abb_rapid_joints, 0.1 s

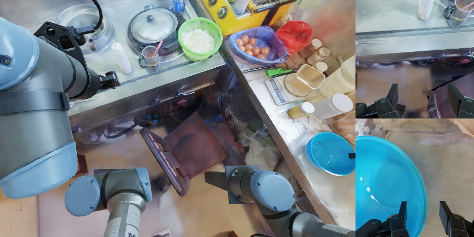R joints -155 -97 -112 -74 99 -57, 100 -736 135, 4 27 -96, -16 -95 -27, 44. L joints -82 -46 -122 -78 93 -9, 300 224 368, 40 10 -91, 28 -96 1, 65. Camera 68 12 765, 32 -2 -95, -3 -100 2
T_ROB_R: MoveAbsJ [-154.9,-97.3,-111.8,-74.5,99.2,-56.8], vmax, fine, tool0;
T_ROB_R: g_MoveTo 43.9;
T_ROB_L: MoveAbsJ [-82.5,-46.1,-121.7,-78.0,93.2,-9.0], vmax, fine, tool0;
T_ROB_L: g_MoveTo 64.7;

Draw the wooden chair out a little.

T_ROB_R: MoveAbsJ [-155.1,-96.5,-109.9,-77.0,99.1,-57.1], vmax, fine, tool0;
T_ROB_R: g_MoveTo 44.1;
T_ROB_L: MoveAbsJ [-87.2,-47.1,-122.0,-78.3,95.9,-15.0], vmax, fine, tool0;
T_ROB_L: g_MoveTo 64.2;
